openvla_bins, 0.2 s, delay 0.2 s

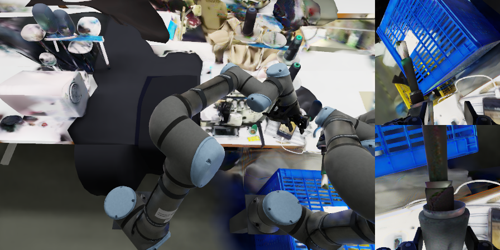R 641 73 1035, -14 36 92, -95 -32 -1, 53. L 474 23 976, 48 71 51, -57 -19 80, 48. Camera 1067, -2 -47 -88

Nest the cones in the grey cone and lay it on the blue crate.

135 164 121 117 127 116 40 128 128 128 128 128 128 141
